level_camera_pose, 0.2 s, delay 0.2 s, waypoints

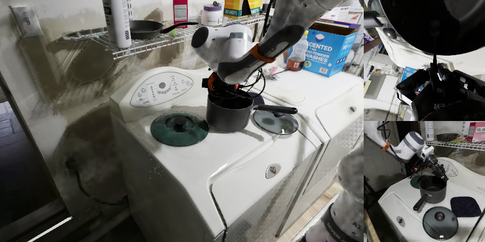R 242 405 874, 55 65 53, -79 20 58, 16. Camera 567, 0 58 81, 100 -1 0
R560601468555565553421520558016

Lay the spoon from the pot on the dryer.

R561602470553566553420519557000
